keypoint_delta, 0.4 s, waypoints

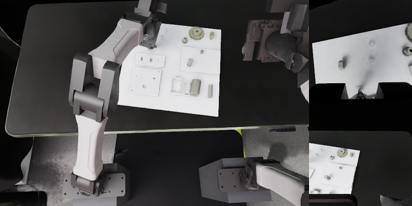R 292 549 361, -3 66 75, 100 -1 5, 74. L -25 737 506, 17 84 51, 94 1 -33, 10. Camera 786, 0 94 35, 100 0 0

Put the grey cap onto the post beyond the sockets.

R500500500500500500500500500 L506506514484510486503510479
